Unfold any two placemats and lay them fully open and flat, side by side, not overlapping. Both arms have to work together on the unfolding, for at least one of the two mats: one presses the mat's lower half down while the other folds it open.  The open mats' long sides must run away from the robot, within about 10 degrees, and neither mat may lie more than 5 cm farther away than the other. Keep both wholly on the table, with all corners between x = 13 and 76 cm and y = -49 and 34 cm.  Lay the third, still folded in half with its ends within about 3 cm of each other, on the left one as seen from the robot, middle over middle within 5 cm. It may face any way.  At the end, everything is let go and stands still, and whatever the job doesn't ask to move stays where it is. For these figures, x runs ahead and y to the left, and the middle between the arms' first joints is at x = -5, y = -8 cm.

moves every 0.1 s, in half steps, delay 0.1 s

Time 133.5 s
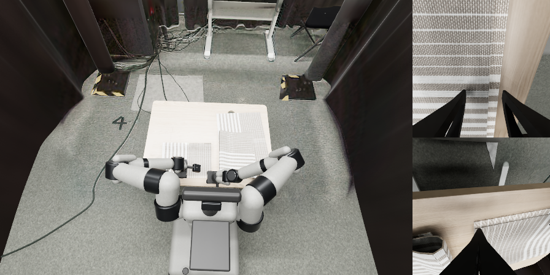C562 R518817351476594525403476496000e592708335 L475822358500600499499499400046e418719327

L501508503
L501506503
L500506500
L500504500
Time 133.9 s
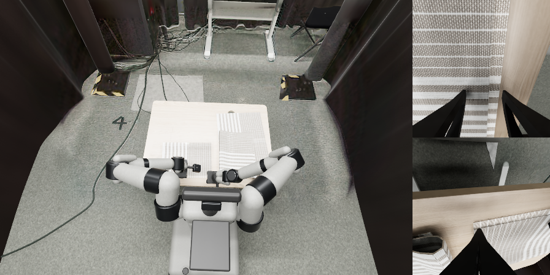C562 R518817351476594525403476496000e592708335 L475822359500600500500500400046e419720327

L500504500
L499504497
L499504497
L499504497
L499504497
L499504497
L499504497
L499504497
L499504497
L499504497
L499504497500500500460
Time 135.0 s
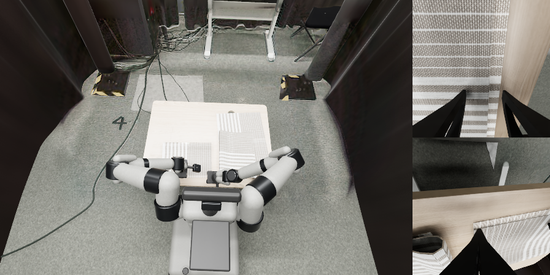C562 R518817351476594525403476496000e592708335 L475822359500600500499500400046e419720327

L499504497498500499460
L500504494498500499469
L499500496500500500489
L500498494499500502493
